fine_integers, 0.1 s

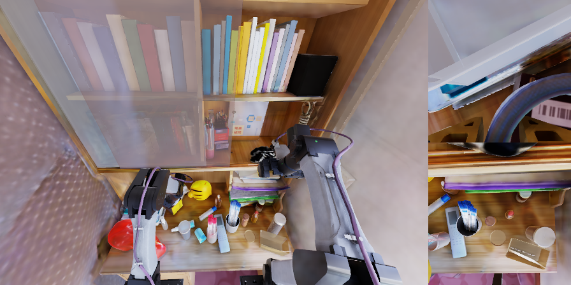R 280 -255 484, 47 2 -88, -1 -100 -2, 93. L 383 263 138, 25 53 -81, 89 -45 -2, 19. Camera -95 13 896, 82 -5 -57, -4 -100 2
27998,-25451,48352,-30270,296,-7598,9300,38258,26266,13782,-23110,-14086,-7339,1899

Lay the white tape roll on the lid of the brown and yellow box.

27996,-25449,48359,-30269,296,-7600,9300,39705,26324,13797,-23211,-14089,-7640,0
